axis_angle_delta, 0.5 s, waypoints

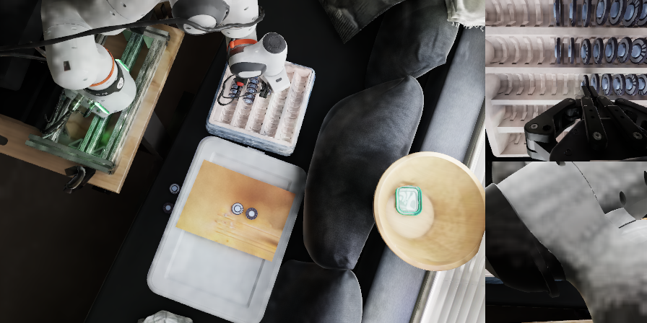R 434 257 -186, 0 0 -100, -4 100 0, 5. Camera 553 -318 1200, -7 20 -98, 94 34 0

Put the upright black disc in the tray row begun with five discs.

position: 0.2 0.1 -0.2; rotation: 0.18 -0.09 0.98 0.2; gripper: 0.0
